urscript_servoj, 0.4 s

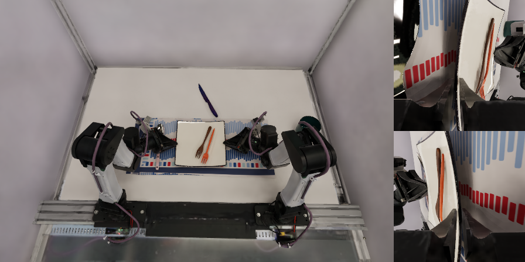R joints 12 104 21 53 -40 58, 296 -113 28, 54 75 -38, -2 -44 -90, 7. L joints -12 107 17 70 37 -62, 291 119 24, 54 -75 -38, 2 -45 90, 7. Camera -168 5 942, 49 1 -87, 2 -100 0
servoj([0.2059, 1.8065, 0.3676, 0.9330, -0.6924, 1.0129]) # right
rq_move(234) # right
servoj([-0.2076, 1.8716, 0.2975, 1.2251, 0.6394, -1.0736]) # left
rq_move(235) # left

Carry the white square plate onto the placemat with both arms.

servoj([0.2052, 1.8060, 0.3697, 0.9203, -0.6963, 1.0111]) # right
rq_move(198) # right
servoj([-0.2079, 1.8856, 0.2939, 1.2471, 0.6364, -1.0898]) # left
rq_move(197) # left
